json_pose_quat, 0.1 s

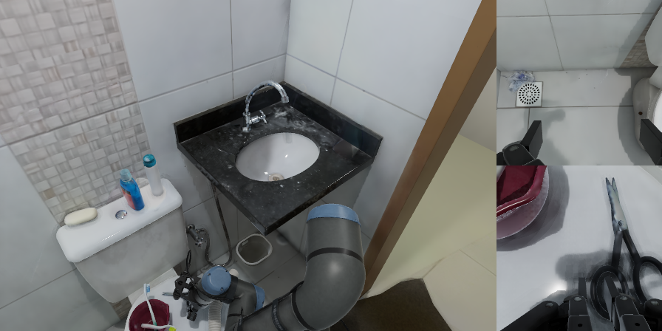R 397 -130 -433, 34 21 -91, 65 -75 7, 19. L 371 363 -70, 47 1 -88, 2 -100 0, 87. Camera -118 1 701, 60 -43 -68, -58 -81 1
{"right": {"position": [0.397, -0.130, -0.433], "rotation": [0.037, -0.914, -0.350, -0.203], "gripper": 0.019}, "left": {"position": [0.371, 0.363, -0.070], "rotation": [0.004, -0.970, -0.007, -0.245], "gripper": 0.087}}

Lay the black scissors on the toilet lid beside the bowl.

{"right": {"position": [0.397, -0.130, -0.425], "gripper": 0.018}, "left": {"gripper": 0.088}}
